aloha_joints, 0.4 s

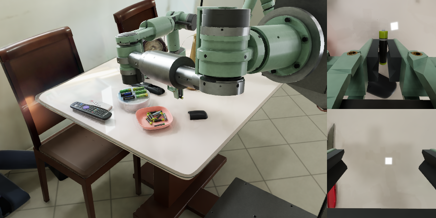R joints 116 -73 -66 -119 26 134 7, 401 -445 116, 26 1 -96, 1 -100 -1, 75. L joints 10 98 -8 -63 -81 74 -75, 427 -56 61, -3 -15 -99, -15 -98 15, 9. Camera -232 934 777, 50 -67 -55, -80 -60 0
[0.176, 1.711, -0.135, -1.107, -1.407, 1.296, -1.315, 0.12, 2.023, -1.269, -1.144, -2.082, 0.446, 2.347, 0.116, 1.00]

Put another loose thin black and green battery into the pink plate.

[0.240, 1.438, -0.143, -1.438, -1.361, 1.339, -1.367, 0.05, 2.023, -1.269, -1.144, -2.082, 0.446, 2.347, 0.116, 1.00]
